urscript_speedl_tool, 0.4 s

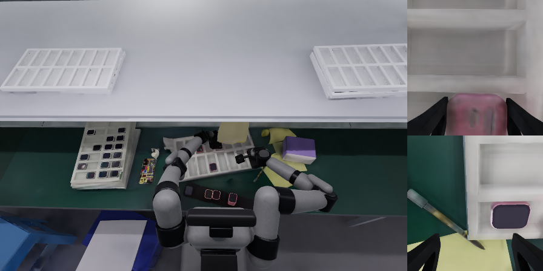R 260 1134 509, 8 100 1, -16 0 99, 62. L 73 1188 664, 50 87 7, 16 -1 -99, 49. Camera 1220, -2 85 52, 100 3 0

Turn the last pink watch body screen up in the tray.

speedl(in_tool([0.100, -0.030, -0.039, -0.06, 1.07, 0.08]), a=5) # right
rq_move(75) # right
speedl(in_tool([-0.047, -0.010, -0.144, -0.01, 0.02, 0.00]), a=5) # left
rq_move(236) # left
